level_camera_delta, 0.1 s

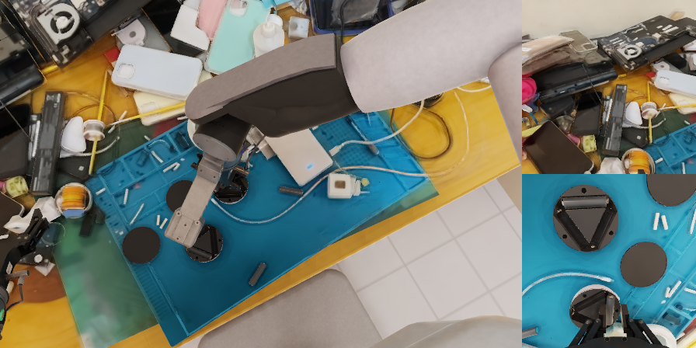R -77 768 252, -13 99 6, -89 -14 44, 17. L -382 684 155, -18 58 79, 98 3 21, 70. Camera 810, 0 95 32, 100 0 0

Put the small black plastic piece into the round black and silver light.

R500501502504502508483
